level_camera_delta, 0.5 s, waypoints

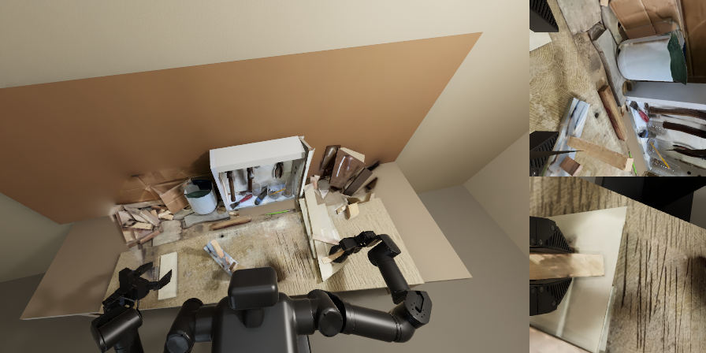R 353 1172 362, -45 88 -14, -29 0 96, 32. L -519 1011 280, 27 59 76, 95 -3 -31, 108. Camera 1244, -2 77 63, 100 3 0

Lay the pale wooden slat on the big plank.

R505481502500501500468
